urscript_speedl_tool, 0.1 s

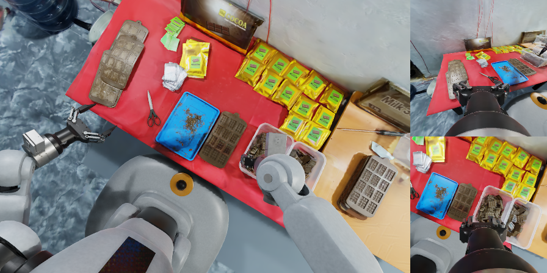R 163 783 -23, 0 100 10, 99 1 -11, 56. L -332 773 124, 58 59 56, 70 0 -72, 102. Camera 895, 0 100 7, 100 0 0

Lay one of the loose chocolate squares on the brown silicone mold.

speedl(in_tool([-0.004, 0.068, -0.003, -0.05, 0.01, 0.07]), a=5) # right
rq_move(113) # right
speedl(in_tool([0.000, 0.000, 0.000, 0.00, 0.00, 0.00]), a=5) # left
rq_move(0) # left
